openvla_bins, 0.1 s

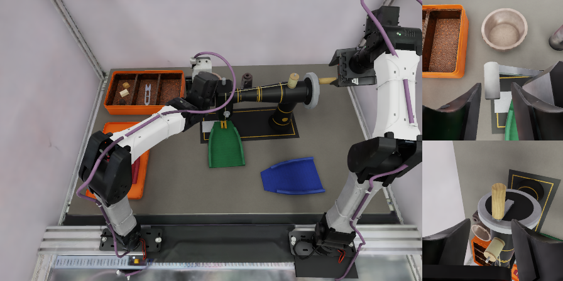R 384 -208 756, 16 0 99, 5 100 0, 54. L -34 -165 861, -1 -56 83, 100 -3 -1, 39. Camera 858, -4 -49 -87

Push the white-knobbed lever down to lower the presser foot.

128 128 128 128 128 128 150 128 127 128 128 128 128 105
